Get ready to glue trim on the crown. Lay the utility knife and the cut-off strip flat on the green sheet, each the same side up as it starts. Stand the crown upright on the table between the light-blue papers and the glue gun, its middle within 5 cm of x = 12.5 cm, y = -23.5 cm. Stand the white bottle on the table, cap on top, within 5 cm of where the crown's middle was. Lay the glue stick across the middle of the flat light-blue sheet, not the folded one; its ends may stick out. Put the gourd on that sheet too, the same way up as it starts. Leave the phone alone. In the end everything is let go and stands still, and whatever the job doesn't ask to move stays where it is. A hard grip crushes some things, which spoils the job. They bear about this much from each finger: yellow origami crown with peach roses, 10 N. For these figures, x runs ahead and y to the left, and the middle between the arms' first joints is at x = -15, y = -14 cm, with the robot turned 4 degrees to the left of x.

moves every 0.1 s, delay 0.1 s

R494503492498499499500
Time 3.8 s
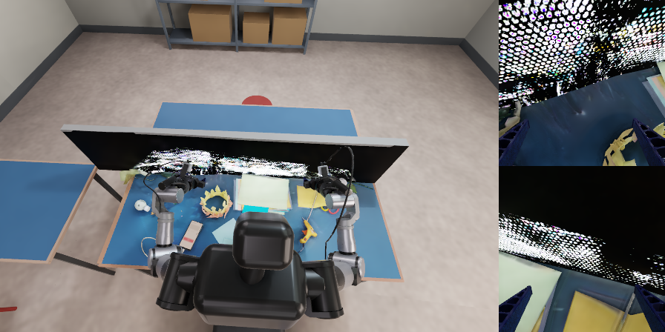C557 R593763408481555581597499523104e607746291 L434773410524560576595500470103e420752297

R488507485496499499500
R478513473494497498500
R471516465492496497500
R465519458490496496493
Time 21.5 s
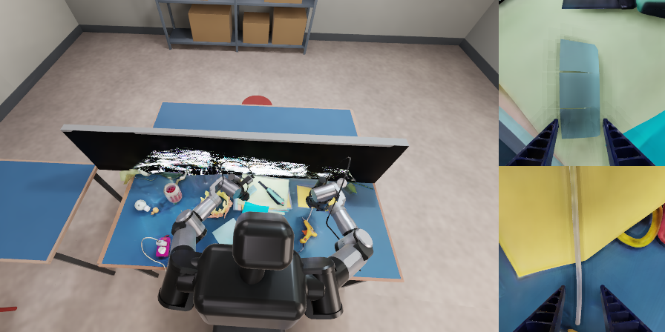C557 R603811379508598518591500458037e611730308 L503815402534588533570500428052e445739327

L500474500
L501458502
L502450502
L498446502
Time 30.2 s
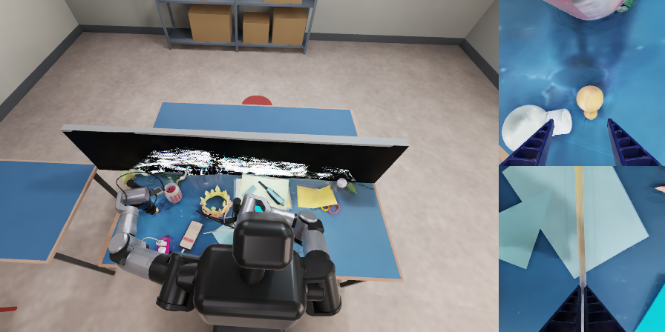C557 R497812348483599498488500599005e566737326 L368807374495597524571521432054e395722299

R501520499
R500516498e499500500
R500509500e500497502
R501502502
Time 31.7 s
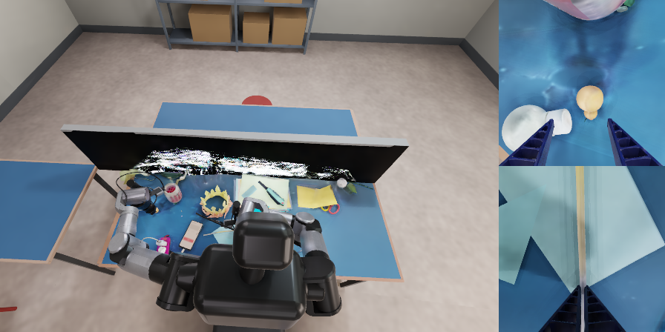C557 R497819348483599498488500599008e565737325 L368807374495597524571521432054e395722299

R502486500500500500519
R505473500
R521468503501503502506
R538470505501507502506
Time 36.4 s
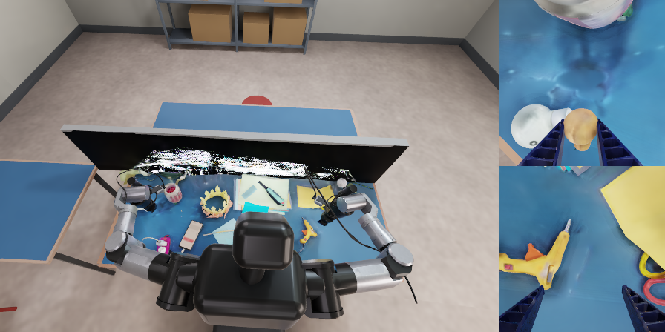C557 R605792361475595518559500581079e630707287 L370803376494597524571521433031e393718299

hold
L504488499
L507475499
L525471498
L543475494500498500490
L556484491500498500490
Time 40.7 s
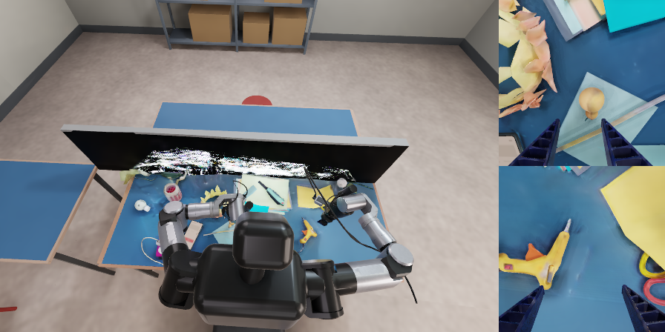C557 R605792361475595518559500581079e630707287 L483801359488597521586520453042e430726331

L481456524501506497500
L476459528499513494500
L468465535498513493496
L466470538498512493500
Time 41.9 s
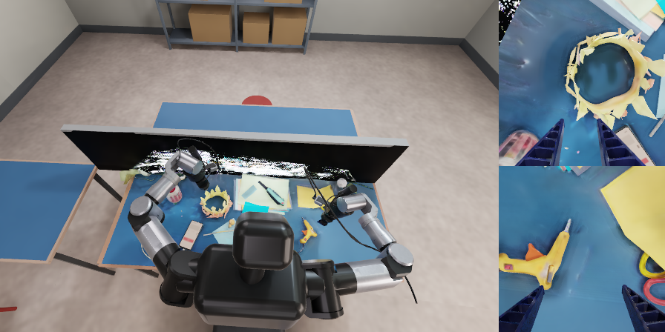C557 R605792361475595518559500581079e630707287 L447777394516598512560500420034e412705328

L499517499
L499505499
hold
hold
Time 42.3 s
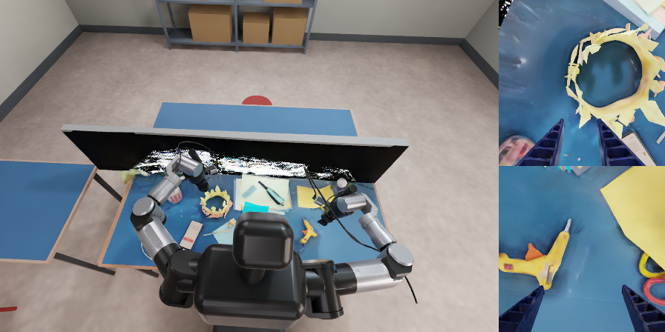C557 R605792361475595518559500581079e630707287 L447783394516598512560499420034e413708328

L500509501
L501518501501501500500
L501525499
L500526498
L500524498
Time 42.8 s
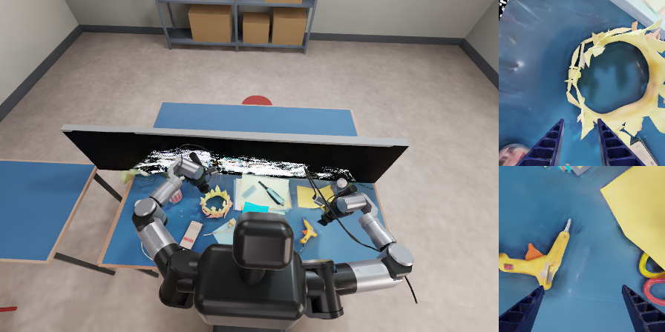C557 R605792361475595518559500581079e630707287 L447790395517598513560501420034e413711328

L500521498
L500517499
L500514499
L500508499499500500472
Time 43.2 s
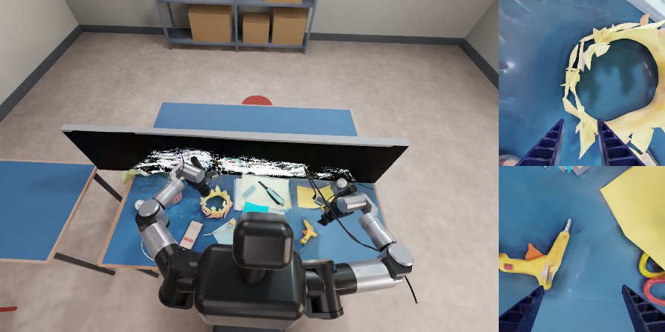C557 R605792361475595518559500581079e630707287 L447798395517598513560500420034e415715327

L500503499499500500472
L501500500500500500485
L502500500
hold
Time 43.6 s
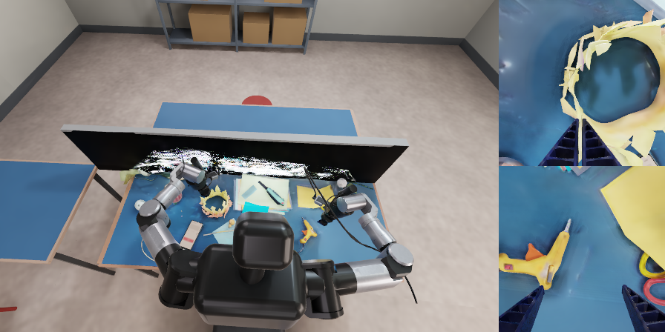C557 R605792361475595518559500581079e630707287 L447799394517598512560500420005e415716328

hold
hold
L500487500
L500473500
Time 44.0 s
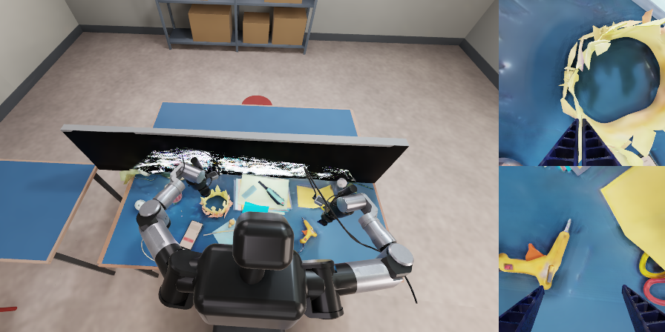C557 R605792361475595518559500581079e630707287 L447799394516598512560500420005e415715328

L500461502
L502458502
L502474502
L501491502
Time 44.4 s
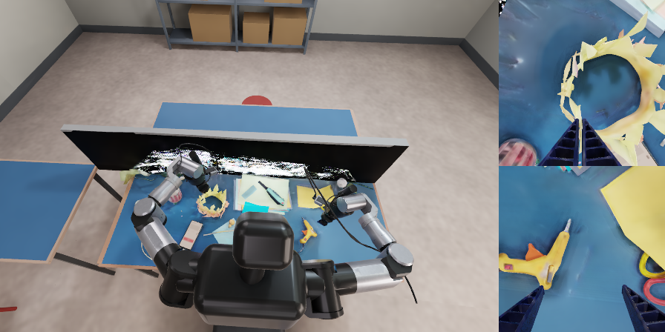C557 R605792361475595518559500581079e630707287 L447785394516598512560500420005e413710328

hold
hold
hold
L495499498500499500511
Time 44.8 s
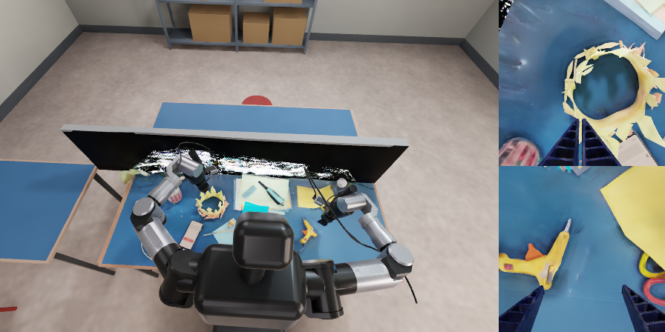C557 R605792361475595518559500581079e630707287 L447784394516598513560500420005e412709327

L489498496500498500511
L486497496500498499522
L486498496500498499516
L490507498500498500511
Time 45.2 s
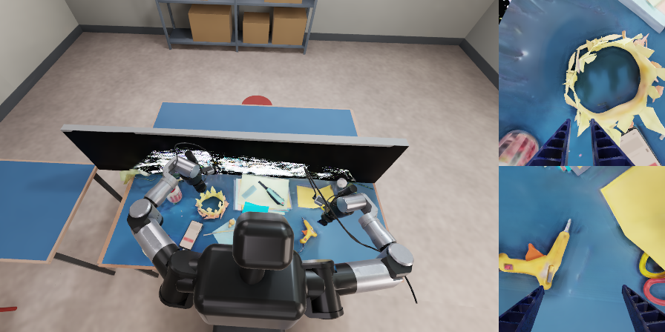C557 R605792361475595518559500581079e630707287 L442784393517598513561500421025e410708326

L495516499
L499523499
L499526498
L499524499
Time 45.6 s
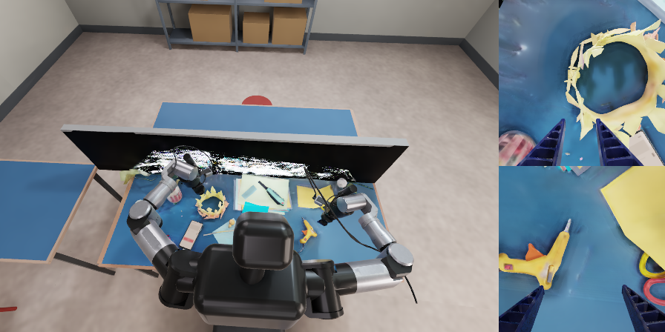C557 R605792361475595518559500581079e630707287 L441790392517598513563500422032e409711324

L498522499
L499517500
L499514499
L499508500500500500474
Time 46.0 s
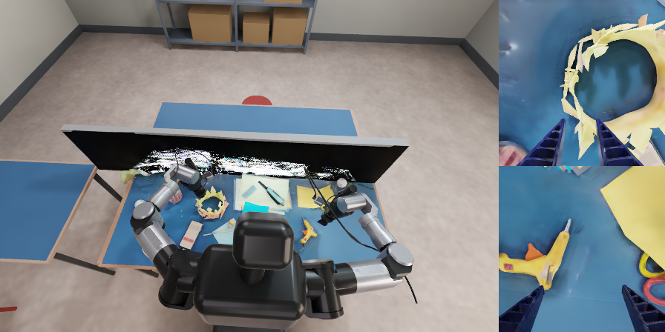C557 R605792361475595518559500581079e630707287 L441798392517598513563500422032e411714325

L499504499500500500474
L500501500500500500485
hold
hold
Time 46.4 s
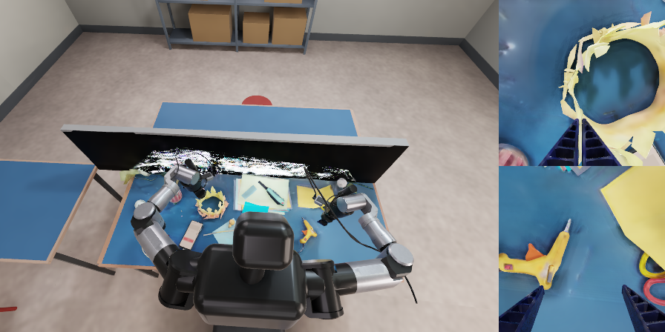C557 R605792361475595518559500581079e630707287 L441799392517598513563500422005e411715324

hold
L500500500500500500507
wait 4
L500496500
L500492500
L500489501
L501488502
L501491502
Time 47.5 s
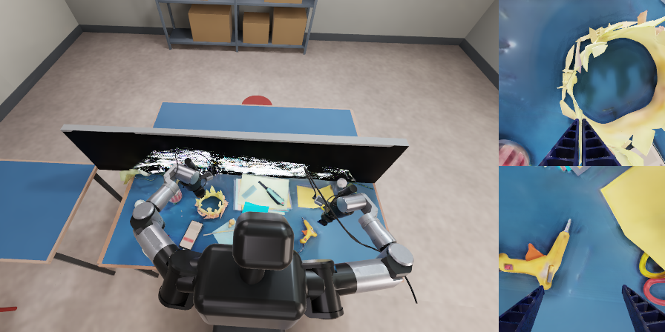C557 R605792361475595518559500581079e630707287 L440797392516598512562499422005e410714324

L501495501
L500498501
L500498501
L500498501
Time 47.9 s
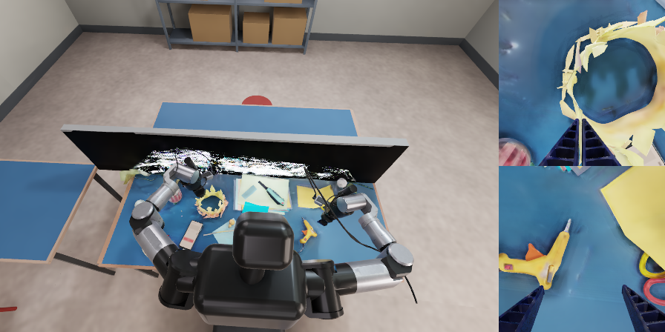C557 R605792361475595518559500581079e630707287 L440795392516598513562500422005e410713324

L501498501
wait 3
L501485500
L502472499
L517465493
L531466484
L547477476
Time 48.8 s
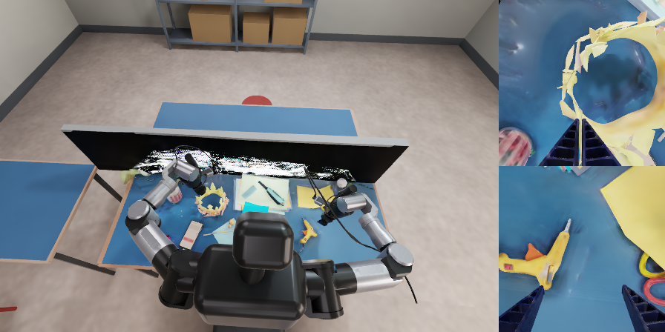C557 R605792361475595518559500581079e630707287 L444785390516598513564499423005e408709324

L553488472
L557497468
L557500468
L557500468e523516513
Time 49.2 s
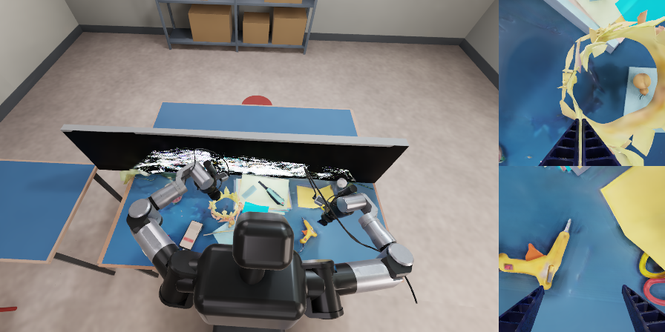C557 R605792361475595518559500581079e630707287 L466780379517598513564499423005e411708326

L557500468e528517515
L558499468
L557499468
L556500468
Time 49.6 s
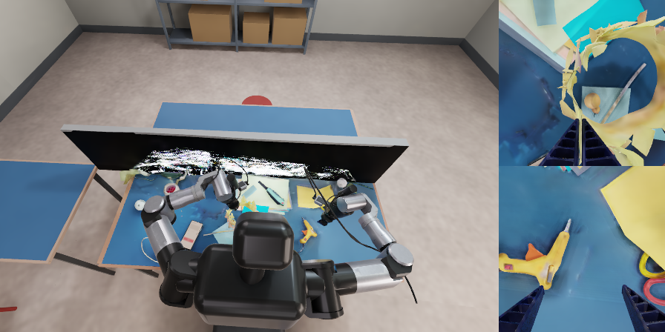C557 R605792361475595518559500581079e630707287 L490779367517598513564499423005e422714332

L556500468
L555501469
L556502469
L547508473
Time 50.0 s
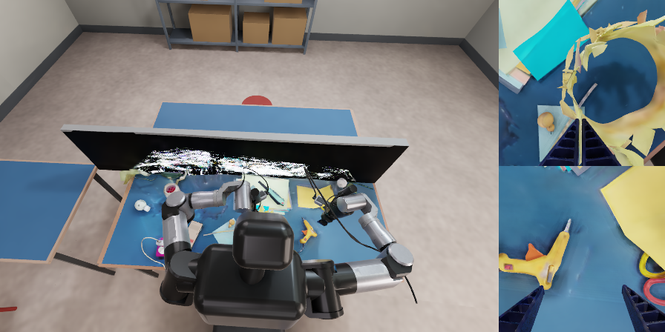C557 R605792361475595518559500581079e630707287 L514779354517598513563499422005e440717338

L540514477e540500503
L524526486e525503500
L513534493
L502536498
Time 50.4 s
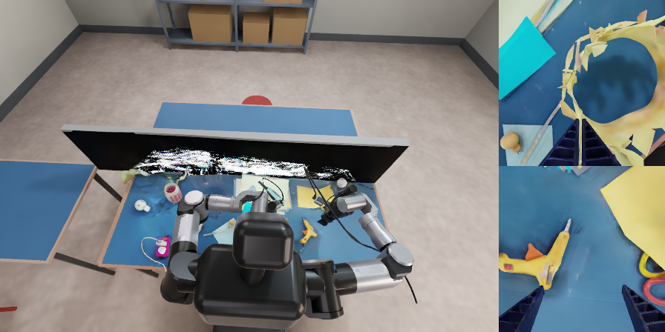C557 R605792361475595518559500581079e630707287 L528786347518598513562499422005e454719339

L500532498
L498524499
L499518498
L500510499
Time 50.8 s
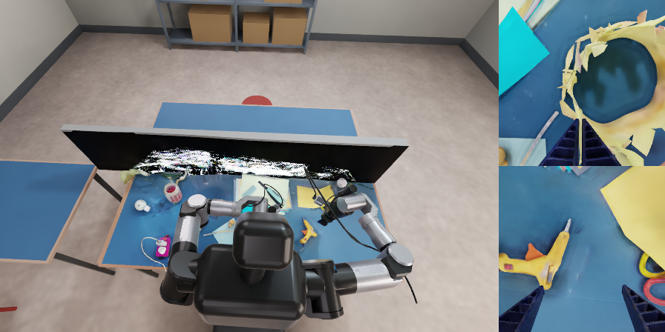C557 R605792361475595518559500581079e630707287 L528797346517598513563499422005e455724337

L500505499
L500502499
L499502499
L499502499
L500502499
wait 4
L499500499500500501525
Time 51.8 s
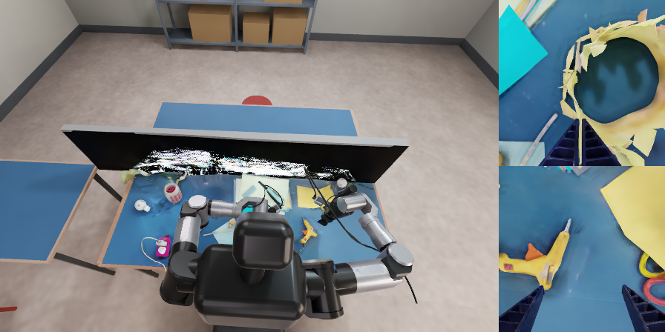C557 R605792361475595518559500581079e630707287 L529799346517598513563500422005e455725337

L499499499500500501525
L500485500500500500516
L501471501
L499456504
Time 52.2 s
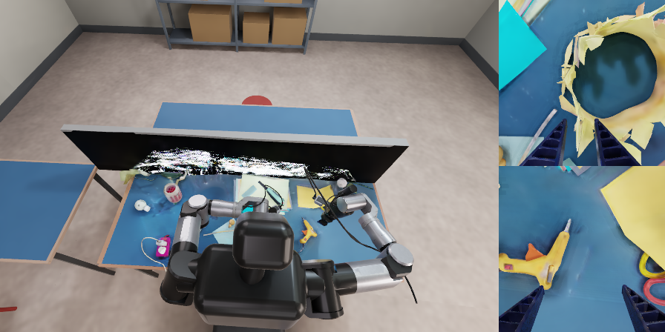C557 R605792361475595518559500581079e630707287 L528796345516598512562500422029e455723337

L495449504
L482452506502502500500
L470458506503505501500
L453474508504509504500
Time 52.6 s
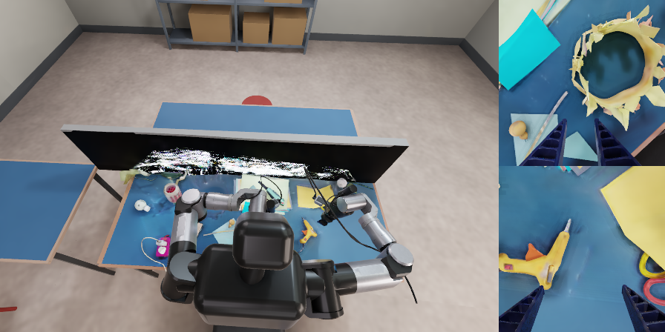C557 R605792361475595518559500581079e630707287 L522778346515598512561501421029e450715340

L445486509505511505500e452474498
L438498508505510505505e446477492
L438502509505511505505
L438505506504510506505
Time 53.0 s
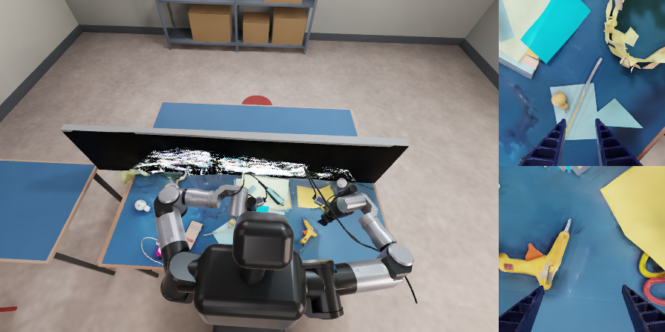C557 R605792361475595518559500581079e630707287 L499774350511598517548510413032e430706337

L438505507504510505500
L438505506504510505500
L437505507504509505500
L439504507504510505505
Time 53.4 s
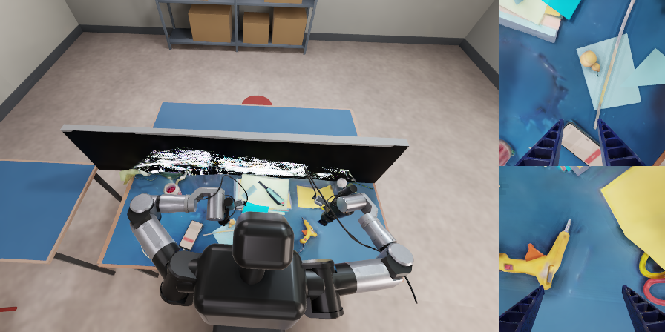C557 R605792361475595518559500581079e630707287 L473776352506598521532518407035e409700326

L438504507504509505505
L438505507504509505505
L437505507504509506500
L437505507504509506500
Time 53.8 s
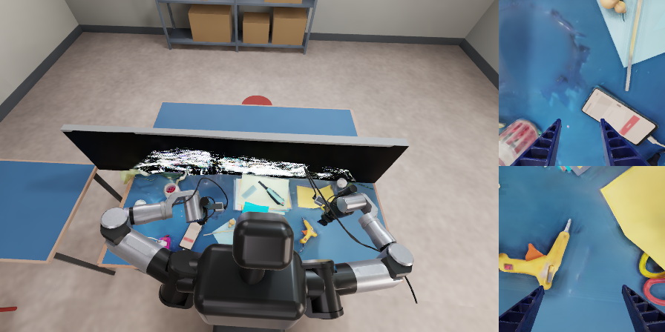C557 R605792361475595518559500581079e630707287 L448778355502596526516525405041e394691308

L437505507504509505500
L435506507504508506500
L435506507504508506500
L435505507504509506506
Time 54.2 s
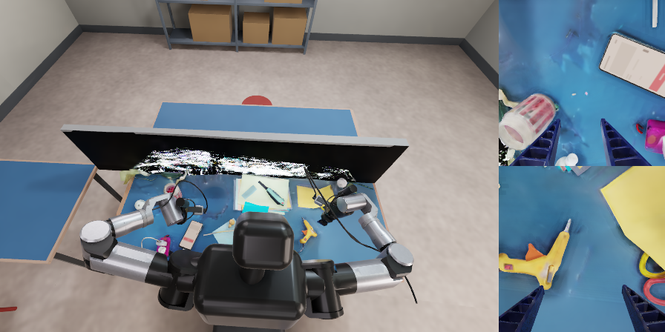C557 R605792361475595518559500581079e630707287 L422781358499595532499532405041e389681292

L434505507504508506506
L434505507504508505505
L434505507504508505500
L433505507506506509500
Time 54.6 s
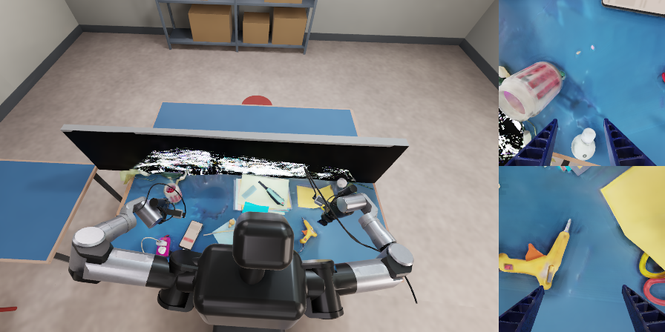C557 R605792361475595518559500581079e630707287 L397783361498593538482537409047e389675285

L460503504504502506500
L488501499
L501498502e502496503
L501497502
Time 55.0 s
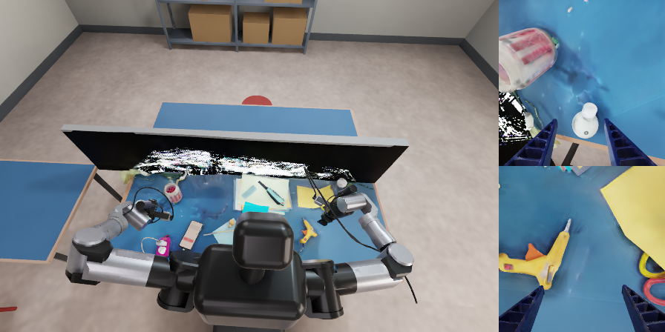C557 R605792361475595518559500581079e630707287 L383784361493591542477539411048e389674284

L500498502
L500498502
L500498503
L501498502
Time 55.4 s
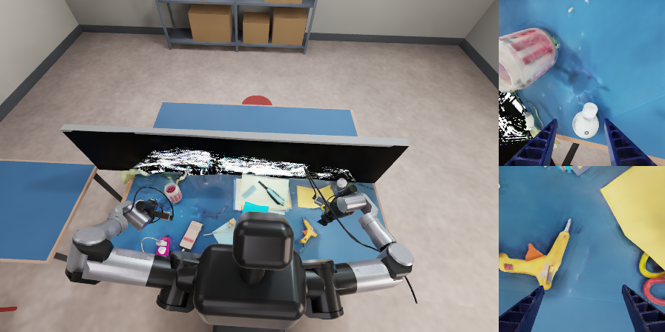C557 R605792361475595518559500581079e630707287 L383784361493591542477539411048e389674284

hold
hold
hold
hold
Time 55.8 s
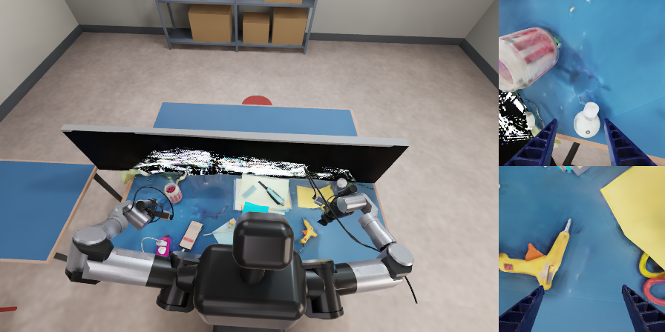C557 R605792361475595518559500581079e630707287 L383784362493591542477539411048e390674284

L490505501502502501506
L479510502504504502506
L464519501506505504500
L456524502508507504500
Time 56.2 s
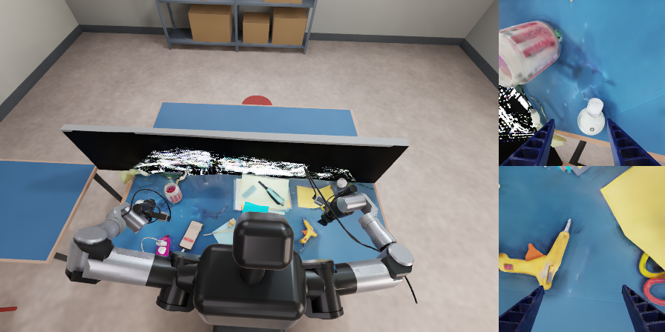C557 R605792361475595518559500581079e630707287 L378786364493588547472544415053e389676285

L455528502507506504500
L458528504506505504500
L472526508503502503500
L482523510
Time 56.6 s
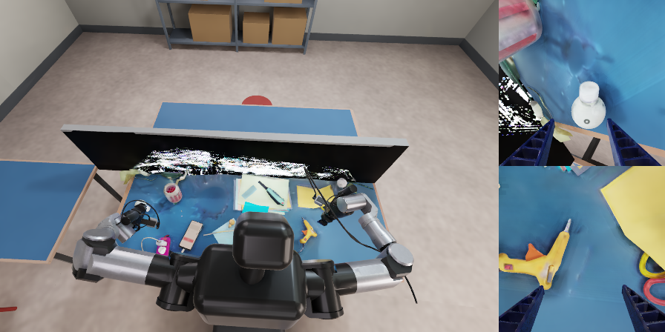C557 R605792361475595518559500581079e630707287 L363797365494582556462550422053e387686287

L494511509
L497503503
hold
hold
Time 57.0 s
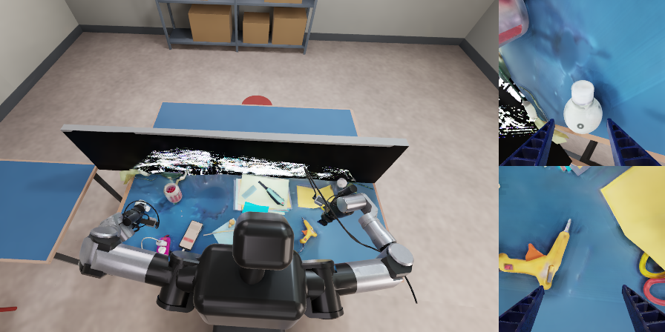C557 R605792361475595518559500581079e630707287 L360801368493582556462550422053e387692291

hold
L498508505
L497516510
L499520513
L497520514
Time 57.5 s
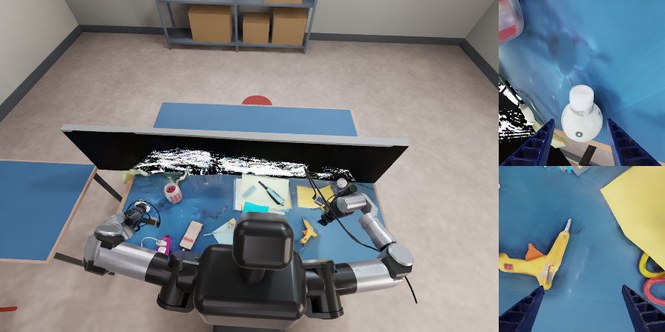C557 R605792361475595518559500581079e630707287 L360805370493582556462550422053e388696293

L498518513
L497515512
L497512509
L498510507
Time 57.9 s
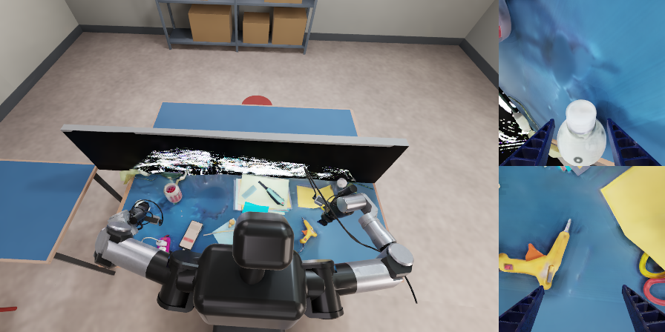C557 R605792361475595518559500581079e630707287 L359813375493582556462550422053e390704299

L498505504500500500460
L499501502500500500460
L499500500500500500460
L500500500500500500472
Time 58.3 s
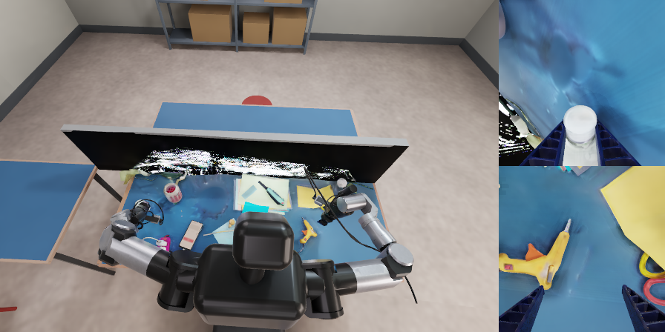C557 R605792361475595518559500581079e630707287 L358814377493582556462550422029e391706301

L500500500500500500472
L500500500500500500472
L501492494
L501484489
L501475484
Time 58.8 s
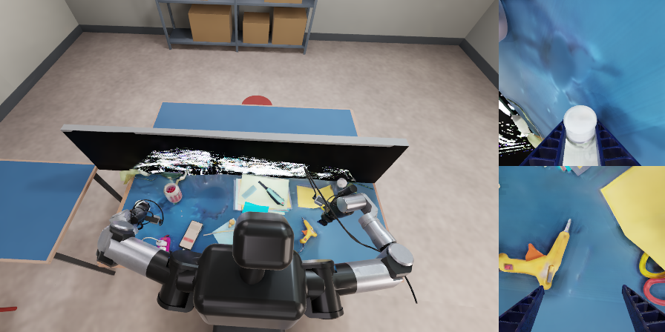C557 R605792361475595518559500581079e630707287 L358812375493582556462550422029e390704299

L504472481
L504472481
L505475482
L504486490
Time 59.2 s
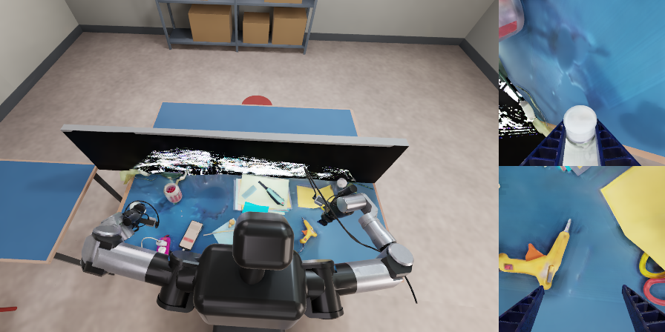C557 R605792361475595518559500581079e630707287 L359801368493582556462550422029e387693291

L502496497
hold
hold
hold
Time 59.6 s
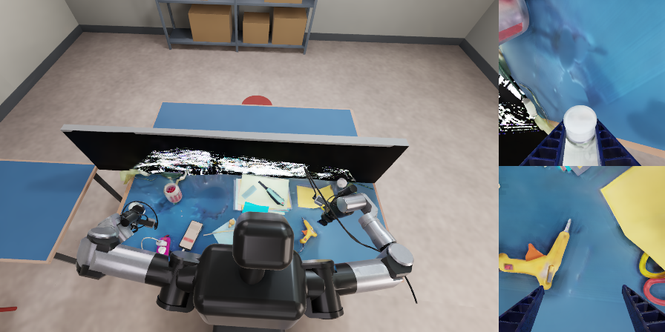C557 R605792361475595518559500581079e630707287 L360799366493582556462550422029e387689289

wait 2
L513497500499499494490
L527493500498497488490
L542489502496495482490
L552487502495494477490
L562486503495493472490
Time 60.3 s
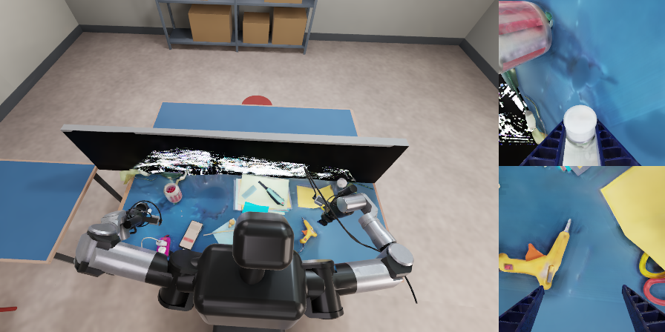C557 R605792361475595518559500581079e630707287 L372797366506584554477553419029e388685291

L565486504494492471490
L562489506495493473490
L560491507495494473490
L562493509495493472490
